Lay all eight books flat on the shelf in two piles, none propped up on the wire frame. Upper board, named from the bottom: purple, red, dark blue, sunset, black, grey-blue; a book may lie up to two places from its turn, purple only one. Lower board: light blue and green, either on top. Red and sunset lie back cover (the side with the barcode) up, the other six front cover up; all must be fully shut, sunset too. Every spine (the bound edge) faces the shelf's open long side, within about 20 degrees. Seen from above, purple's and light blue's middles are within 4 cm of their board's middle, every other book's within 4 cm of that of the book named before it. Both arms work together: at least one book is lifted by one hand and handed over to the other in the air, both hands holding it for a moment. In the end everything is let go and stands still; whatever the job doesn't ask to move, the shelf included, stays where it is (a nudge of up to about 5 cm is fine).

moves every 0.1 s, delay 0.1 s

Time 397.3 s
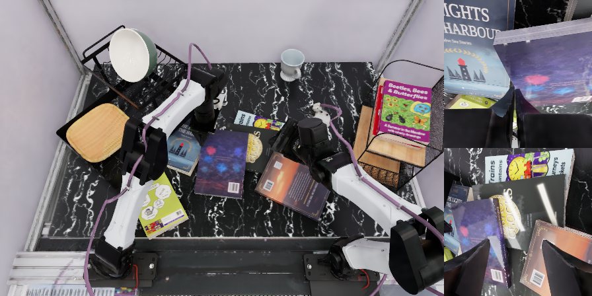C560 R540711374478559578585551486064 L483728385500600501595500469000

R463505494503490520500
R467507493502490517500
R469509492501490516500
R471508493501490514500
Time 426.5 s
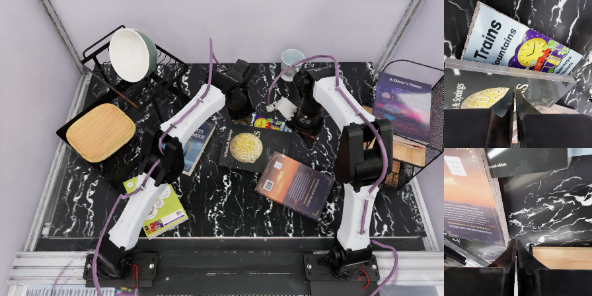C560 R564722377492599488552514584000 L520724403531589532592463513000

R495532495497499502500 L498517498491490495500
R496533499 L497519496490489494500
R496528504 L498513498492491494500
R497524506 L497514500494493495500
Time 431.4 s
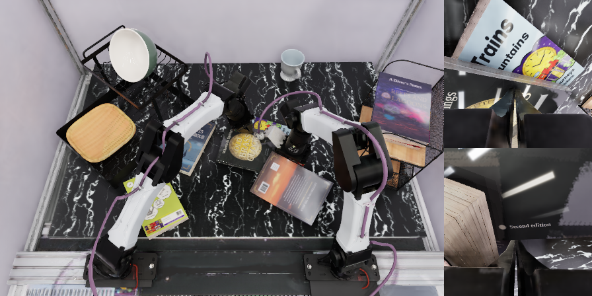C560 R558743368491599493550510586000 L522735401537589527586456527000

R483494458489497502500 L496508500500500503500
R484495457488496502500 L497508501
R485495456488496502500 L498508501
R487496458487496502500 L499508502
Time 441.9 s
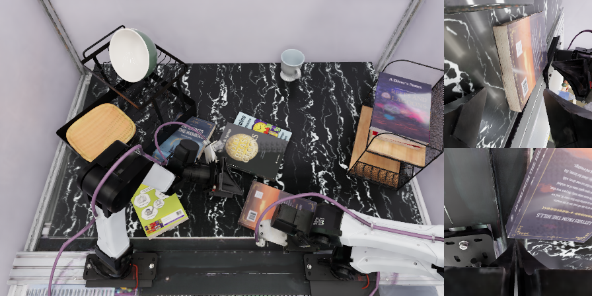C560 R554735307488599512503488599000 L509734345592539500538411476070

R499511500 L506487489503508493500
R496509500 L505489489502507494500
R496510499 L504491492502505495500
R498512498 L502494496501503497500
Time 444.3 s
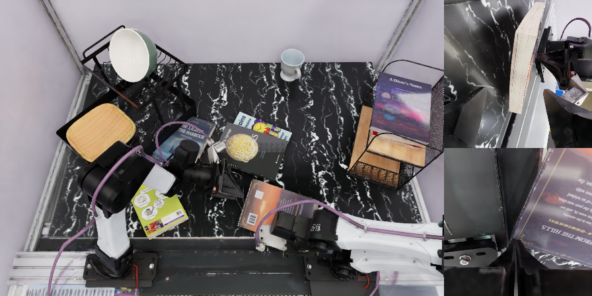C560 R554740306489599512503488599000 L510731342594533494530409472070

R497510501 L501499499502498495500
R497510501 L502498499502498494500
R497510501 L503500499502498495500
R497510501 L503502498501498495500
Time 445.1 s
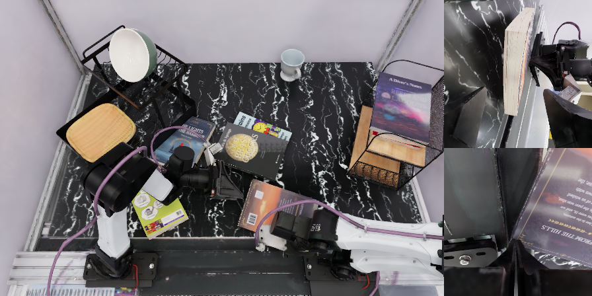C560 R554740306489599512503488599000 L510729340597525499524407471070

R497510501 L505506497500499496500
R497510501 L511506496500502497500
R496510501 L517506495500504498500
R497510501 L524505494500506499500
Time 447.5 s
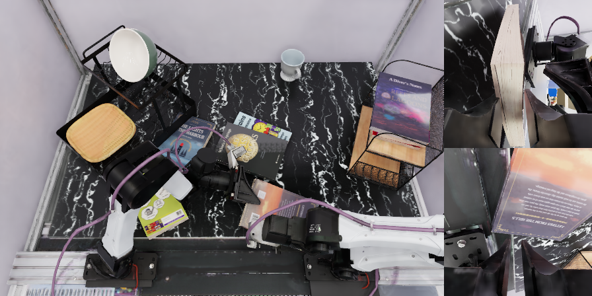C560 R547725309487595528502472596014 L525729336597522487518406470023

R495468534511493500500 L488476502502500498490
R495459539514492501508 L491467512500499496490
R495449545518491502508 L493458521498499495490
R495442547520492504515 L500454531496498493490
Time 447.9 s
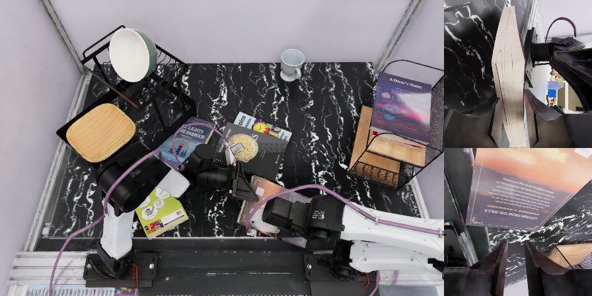C560 R547717320487592538498462592023 L523726338596524489520406471022

R496441544520492505509 L508449539496498491490
R497445538519492505507 L513448539496500489490
R497457529515493503500 L511458526495502491490
R498456528515494503509 L509468523492503492490
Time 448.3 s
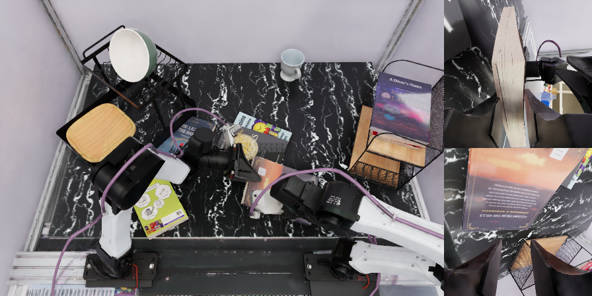C560 R547704332482584551496447585035 L526717351598520496518405473022

R498453529516494503509 L507474522490504494490
R500447533517495504507 L509472528489503493490
R499452528516495505500 L507469524492503493490
R500453529516495504511 L505465527492502492490
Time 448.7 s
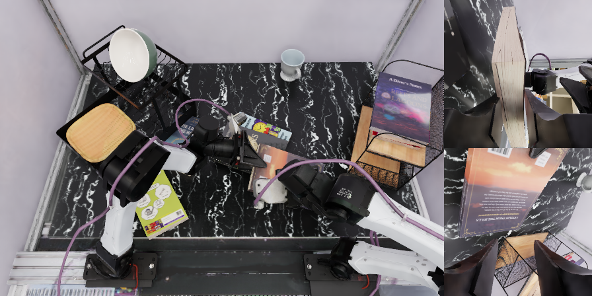C560 R548695339480578559494439579044 L530715360598517496516403481022

R501453531516494502511 L505464527492503493490
R503448536518495501508 L506463532491502493490
R499454530516495502500 L504467526492502494490
R498459530516493503506 L503467527492501494490
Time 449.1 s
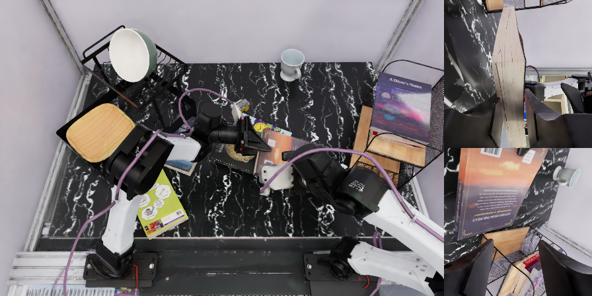C560 R551685347480570568493430571055 L533710370599514498513402487022

R501464531517492504506 L503467529491501494490
R505462536519492505500 L506465536491500494490
R501467527516492505500 L502468527493500494490
R497475518516489506500 L502466528492499494490
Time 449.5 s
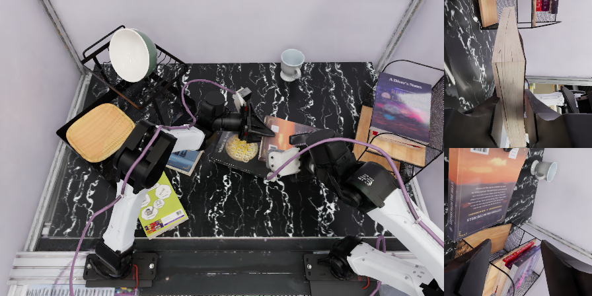C560 R555678356480561576493421561061 L537707381599511500511401494022

R495482513516488507500 L503464529491499493490
R499486511518488508500 L507461537491499493490
R498482509516491507500 L503464528493499493490
R494480508518490507500 L500456523491503493490
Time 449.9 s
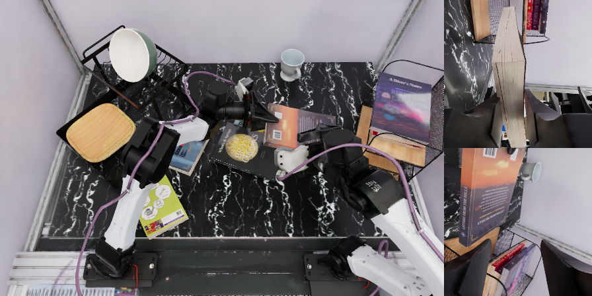C560 R558678359475552582493415552061 L540703390600508502508400502022

R492480508518489507500 L498450517490506492490
R494486507517490507500 L501445516490508491490
R495483505515491506500 L498450509492508492490
R492479505516491506500 L494454501492510494490
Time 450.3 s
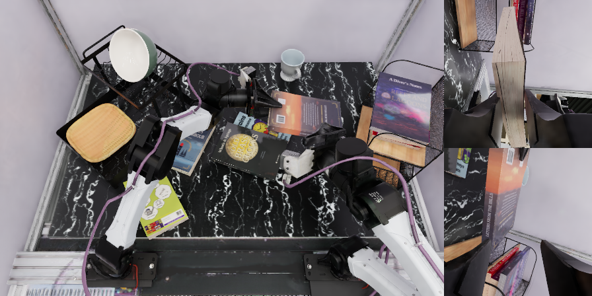C560 R560678361469542585495410543061 L542696398600503501503401510022

R491480505516491505500 L492458496492510495490
R493484505516492504500 L492461495493510496490
R494483503515492504500 L492462496494509496490
R494481503514493504500 L491464497495508496490
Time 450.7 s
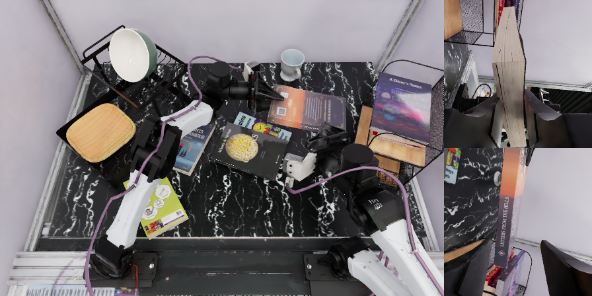C560 R560678361465533587497406534061 L543690398600500493501401516022

R493480505513493503500 L491470498497506497490
R491482507513493503500 L491475499498504497490
R490484509513494503500 L491477500499502498490
R491485509513494503500 L492478501
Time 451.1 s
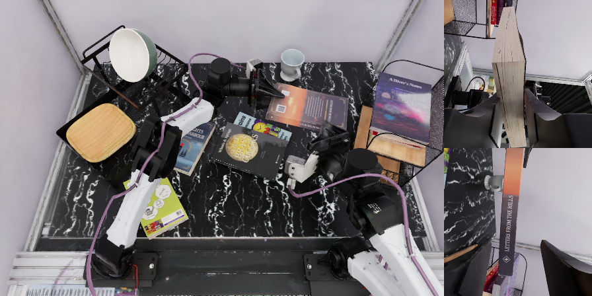C560 R560677362462526589498404527061 L543687397599498488501402520022

R492484507511495502500 L492477502
R493482505509495502500 L492477502
R494482503508496501500 L493478502
R495484502507496501500 L494481501
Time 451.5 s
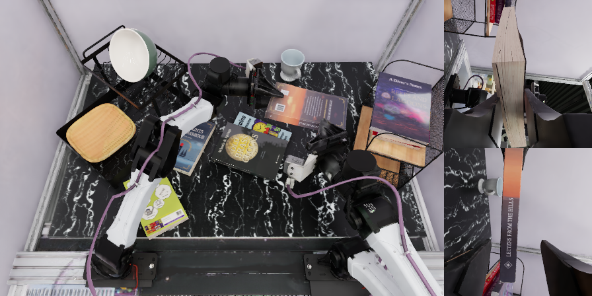C560 R559677364460521589499402522061 L542686397599498487501402521022

R495486501506496500500 L497485499
R495487501505496500500 L499487497
R496489501504497500500 L501488496503500498490
R497492501503498500500 L501488496503500498490
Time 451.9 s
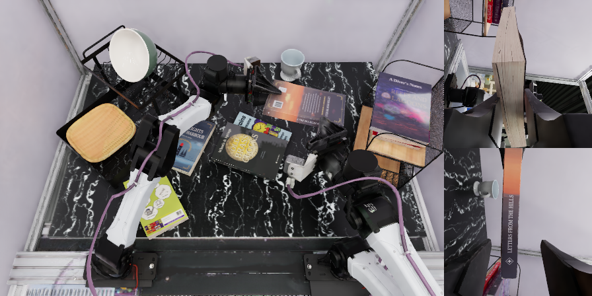C560 R558675364458518589499402519061 L540685398599498488501403523022

R499494500 L501488496503500498490
R500495500 L501489496503500498490
R500497500 L500490497
R500497500 L500492497
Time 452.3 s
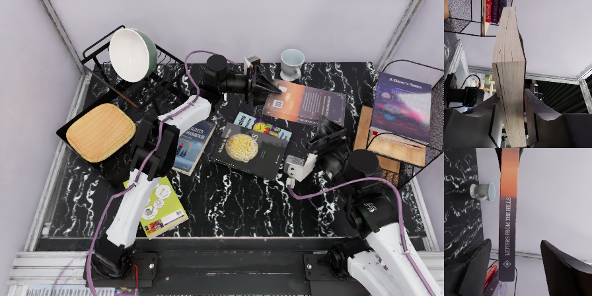C560 R557674364457516589498402517061 L540683398599497488500402521022

R501497500 L499496499
R501497500
R501497500 L501505500
R500497500 L501508501
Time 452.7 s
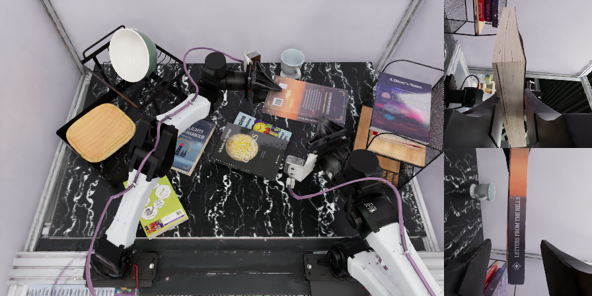C560 R557674364457516589498402517061 L540680397599495487498402518022

R500497500 L501508501
R501497500 L501508501
R501498500 L501508501
L501508501
L501507501
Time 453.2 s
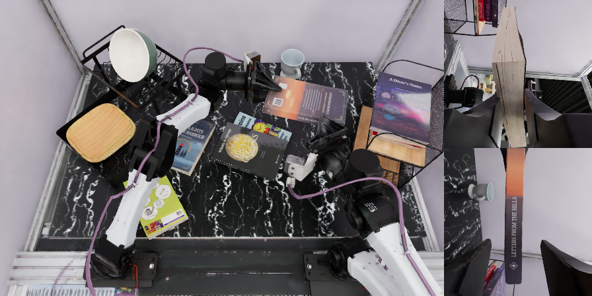C560 R557673364456516589498401516061 L540680397599495487498402518022

L501507501
L501507501
L501506501
L501505501
L501504501
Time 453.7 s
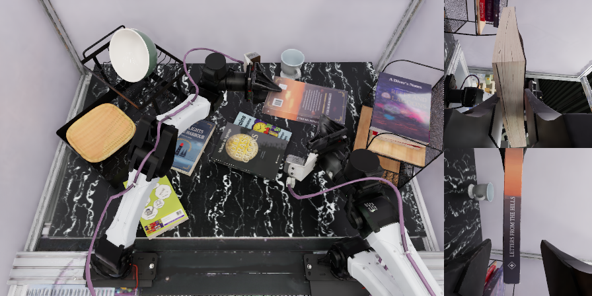C560 R557673364456515589498401516061 L540681397599496487498402519022

L501504501
R497502502500501500500 L501504501
R494503505500503499500 L501504501
R492504507501504499500 L501504501
R491502509502505499500 L501504501
R494499510503507500500 L501504501
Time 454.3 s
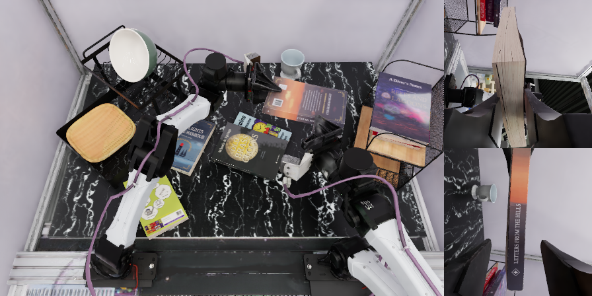C560 R555675366457518588496402518061 L540681397599496487498402519022

R494498510503507500500 L501504501
R495498513503506501500 L501504501
R496497516504505501500 L501503501
R497495518504504502500 L500503501
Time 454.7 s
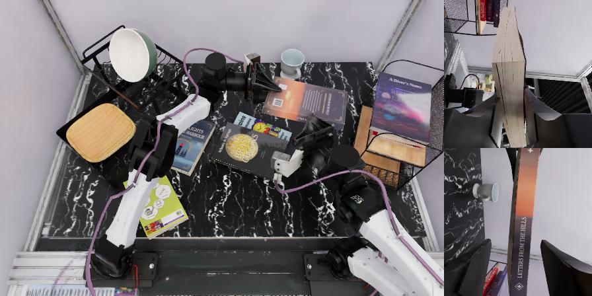C560 R552678369461520590494402520061 L540681397599496487498402519022

R495492518505502503500 L500503501
R494491519505502503500 L500503501
R494487519506501504500 L500503501
R495487514505501503500 L500503501
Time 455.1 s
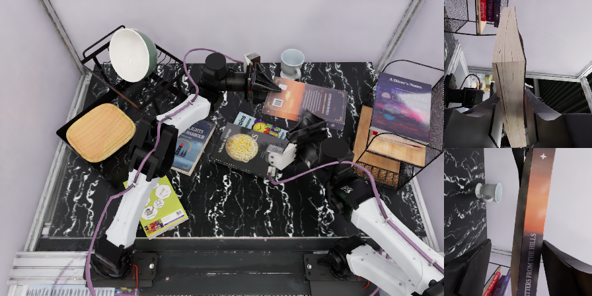C560 R550681374462522590494403522061 L540681397599496487498402519022

R498487508505501503500 L500502501
R500486503505501503485 L500502501
R501486502505501503485 L500502500
R501488501504501503489 L500502501
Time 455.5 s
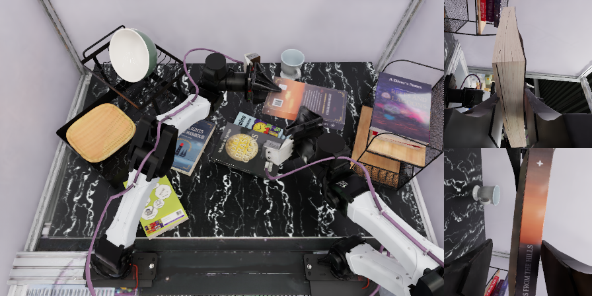C560 R549680377462521590494402520052 L540681397599496487498402519022

R501490501504501502500 L500502501
R501492501503501502500
R501493501502501502500
R502496500502501501460
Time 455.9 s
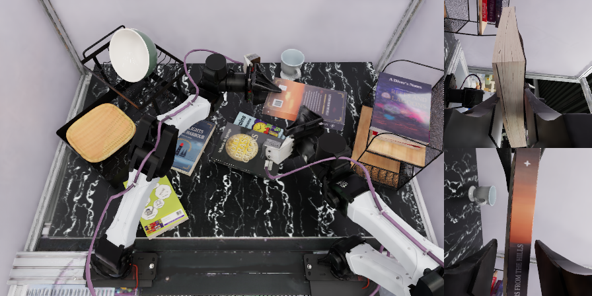C560 R549678377462518591495402518046 L540682397599496488499402520022

R501497500501501500460
R501499500501500500467
R501498500501500499479
R501498500501500499479
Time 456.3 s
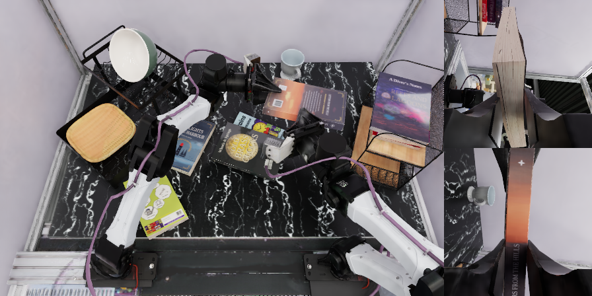C560 R549678377462518591497402518023 L540682398599496488499402520022

R501499500501500499479
L500499499501501500540
L500499500501501500540
L500499499501501500538
R500493500503500500490
R499489501505500501490 L500503500
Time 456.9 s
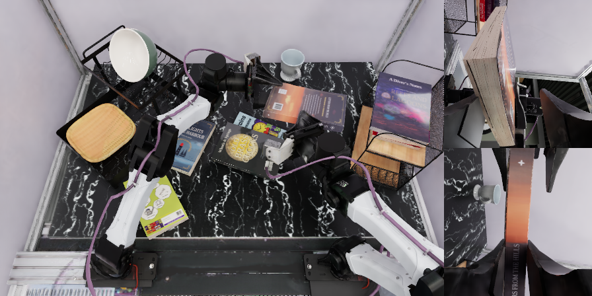C560 R549680377463522590495402521023 L540681398599495488498402520062

R499489501505500501490 L500503499
R499489501505500501490 L500503499
R499490501504500501490 L500504499
R500491501504500501490 L500505500
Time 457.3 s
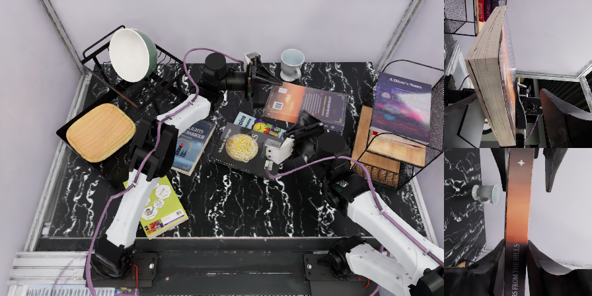C560 R549679377463520591496402520023 L540680398599495488498402519062

R500494500 L485505501
R500496500 L470505503
L469505503
L459501505
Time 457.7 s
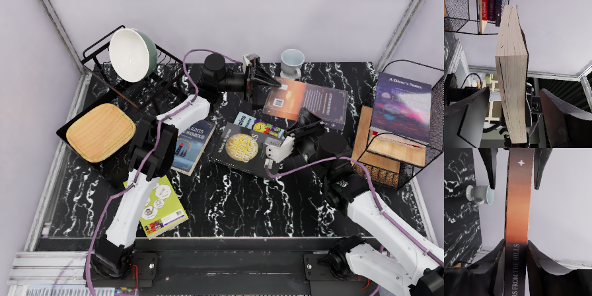C560 R549677378463517591497401517023 L538683398599496487499402520062

R500502499 L453489503
R500502499 L453484498503501498500
L450482497503501498500
L449482497503502498500
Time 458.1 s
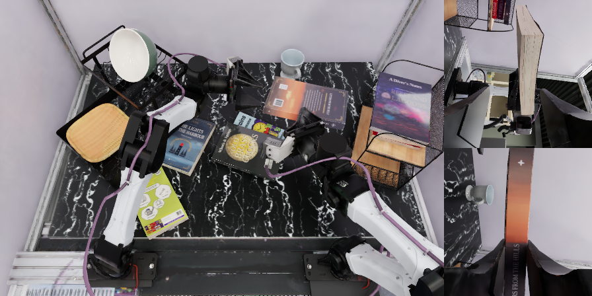C560 R549677378463517591496401517023 L527687401599497489500403522062

L462484495503502499500
R509495505499506500490 L481493493500498503500
R517489511498512501490 L497502494496493508500
R527482516498520502490 L509513492492490514484
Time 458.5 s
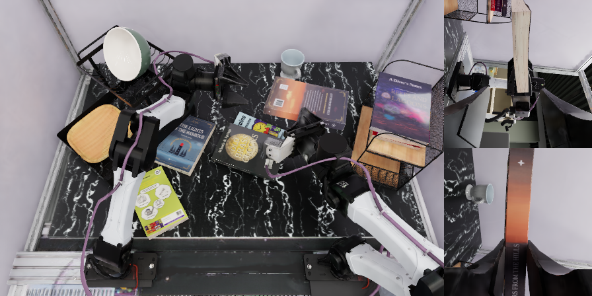C560 R550677378464517592497401517023 L517685401599498488500402520062

R533475521498525503490 L516519494491487517484
R538470522498529504490 L520525496490486521477
R541471521498530505490 L520531498489486523488
R542475518497531505490 L517533501488485525481
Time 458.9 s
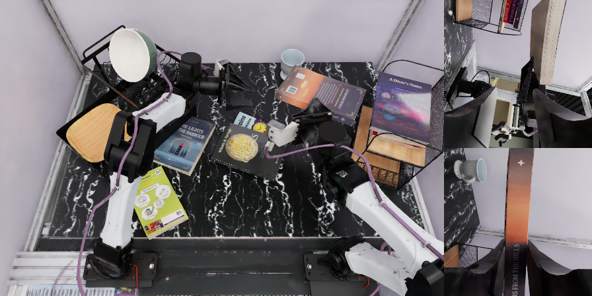C560 R558671383484516597501401517023 L522690400599511497512405528040

R542480517496531505490 L515527504490485525489
R541485515495531505490 L513521503492486525483
R540488514495531505490 L512520501492487525490
R540491513495532504490 L509522499491487525485
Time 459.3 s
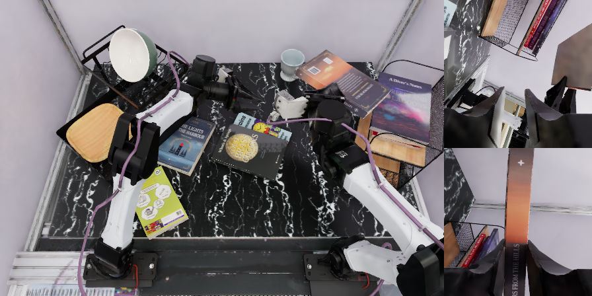C560 R568663388510516598511402515023 L527698401594534508528412539020

R539494512495532504490 L506525498490487526492
R539497511495532503490 L503529497489486526486
R539499508495532503490 L501532497488486527493
R538502506495532502490 L498537496487485527500
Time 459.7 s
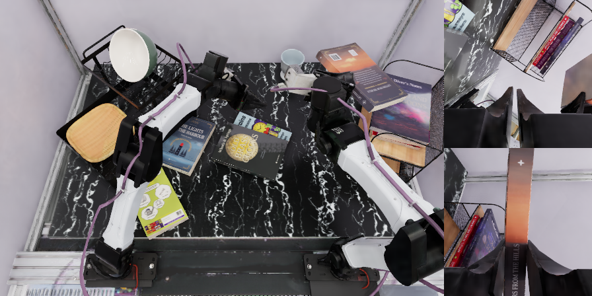C560 R578659394536517592519402511023 L531699401583553515541422547002

R537503504494532501490 L496539496486484527500
R536505503494532501490 L493540494485482526500
R535507502493533500490 L491537494485481525500
R534508502493533499490 L489536494486480525500
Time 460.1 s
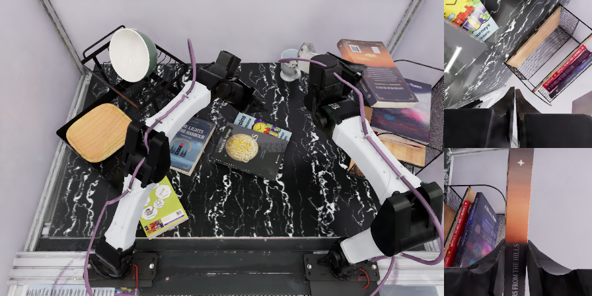C560 R587658398559518579525403504023 L532705400567571520551436558000

R532509501493533498490 L488535494487479525500
R532511499493533497490 L485537494488478525500
R531512495493532496490 L483537492489479524500
R526511490492526495490 L484533493491483520500
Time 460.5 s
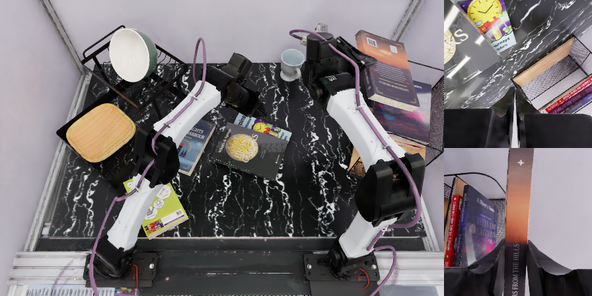C560 R595658404577520561529404495023 L531711399548584523552451570000

R523512485491521494490 L485531495493486516500
R519512481490516493490 L487527497495488512500
R518510482491514493490 L489525498496490509500
R517509484491513493490 L491525498496492508500
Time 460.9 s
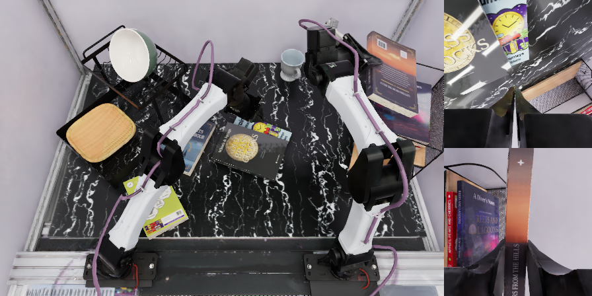C560 R600661405584520550529405489023 L529715398535590524550460577000

R516510486490512493490 L492525496496493507500
R514512487490511493490 L494523497496493507500
R513511488490511493490 L494525496496494507500
R512509487490510493490 L496521496497494506500
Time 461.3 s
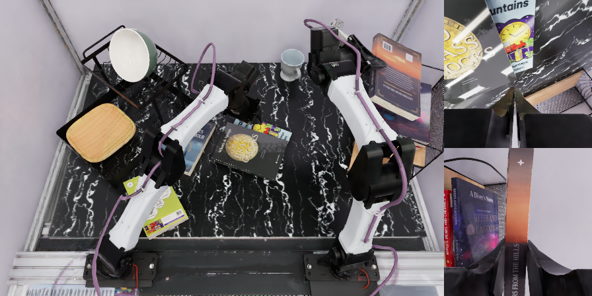C560 R603662405587519546528405487023 L527718398531592524549463579000

R510508487490510493490 L496520496497495505500
R508507487490509493490 L495519496496496505500
R507506487490508494490 L495518497496496504500
R506505487490507494490 L496516498497496504500
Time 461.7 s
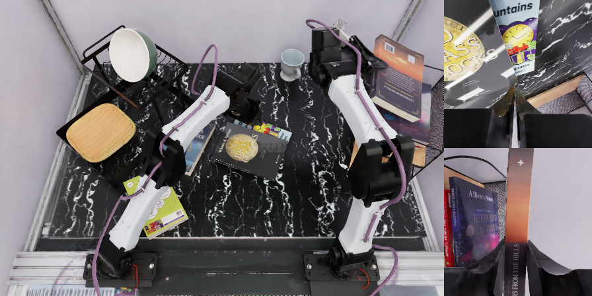C560 R604663405588519544527405487023 L527720398529593525548464580000

R506504487490507494490 L496516498497496504500
R506504487490507494490 L496515497497497504500
R505503488490506495490 L497513496497498503500
R504501489491504496490 L497509496498499502500
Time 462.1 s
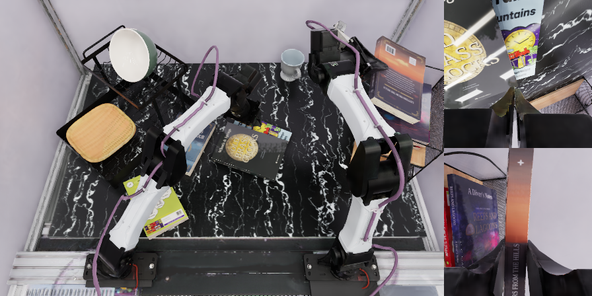C560 R605664404590518540525404487023 L527722398526593524547465581000

R503500490492502497490 L498505497
R502500492493501498490
R501501494494500498490 L502494502
R500500496496500499490 L502492503
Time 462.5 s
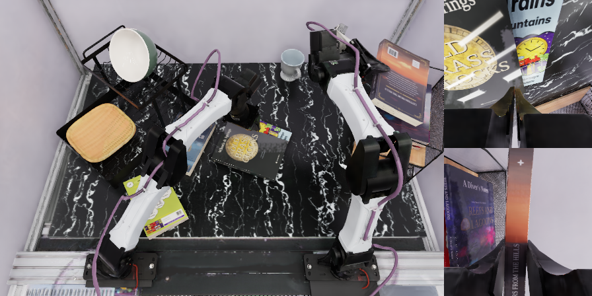C560 R606664403591517537522403490023 L526725397523595522547469583000

R500499498 L502493502
L502493502
L502493502
L501493501
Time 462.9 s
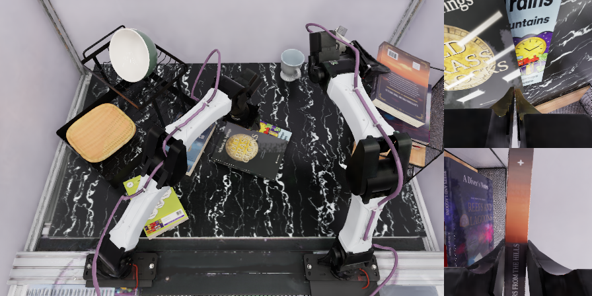C560 R606665402592518536521402494023 L526725397524595522547469583000

L501494501
L501494500
L501494500
L500494500
L500495500
L501495500
L500495500
L500495500
L500495500
L500496500
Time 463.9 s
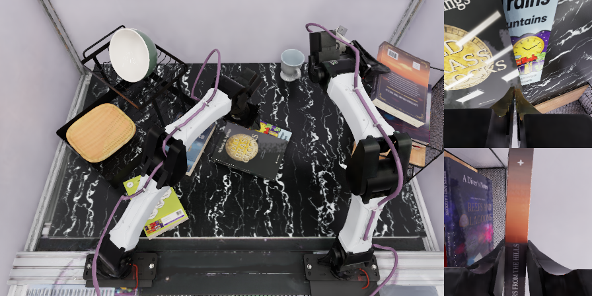C560 R606665402592518536521402494023 L526725397524594523547468582000

hold
hold
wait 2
R508509497
R516518494
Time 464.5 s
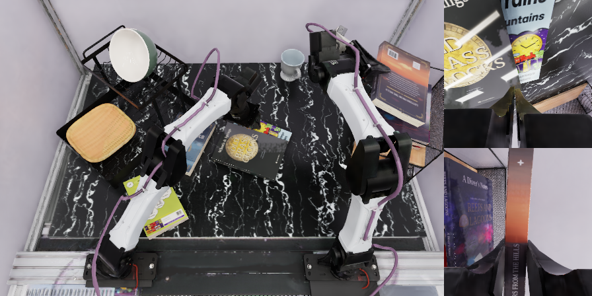C560 R606664402592518536521402494023 L526724397525594523546467582000

R521527491
R523529490
R516521496
R510517500502496502490
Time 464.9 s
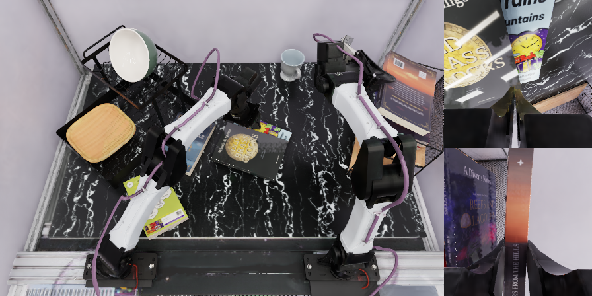C560 R612671398593516532519402494023 L526724397525594523546467582000

R506516501502495503490
R505516501501495503490
R504516502500494503490
R505517503500494503490
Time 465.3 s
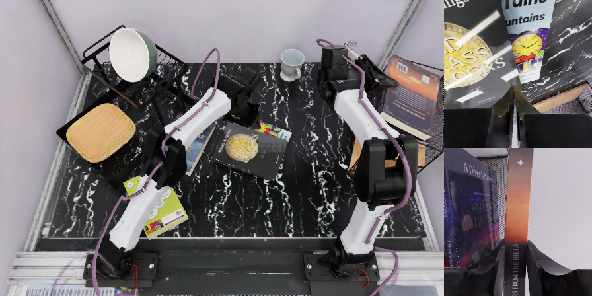C560 R614673397594514532518402492023 L526724397525594523547467582000

R504518502499494504490
R503518503499494504490
R503518504499494504490
R503520503499494504490
